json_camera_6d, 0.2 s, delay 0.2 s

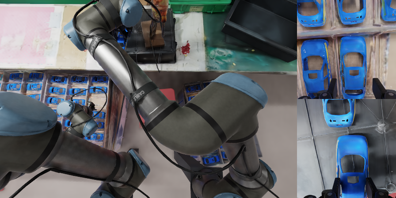R -136 -299 681, 2 18 98, 99 12 -4, 41. L -363 102 922, 1 18 98, 8 -98 18, 56. Camera 758, -2 -18 -98
{"right": {"position": [-0.136, -0.299, 0.681], "rotation": [0.121, -0.976, 0.178, 0.992, 0.116, -0.040], "gripper": 0.041}, "left": {"position": [-0.363, 0.102, 0.922], "rotation": [-0.996, -0.079, 0.029, 0.083, -0.980, 0.180], "gripper": 0.056}}

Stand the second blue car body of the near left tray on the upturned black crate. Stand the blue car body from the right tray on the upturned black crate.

{"right": {"position": [-0.136, -0.301, 0.665], "rotation": [0.121, -0.976, 0.179, 0.993, 0.116, -0.039], "gripper": 0.056}, "left": {"position": [-0.363, 0.107, 0.949], "rotation": [-0.996, -0.080, 0.029, 0.084, -0.980, 0.180], "gripper": 0.052}}
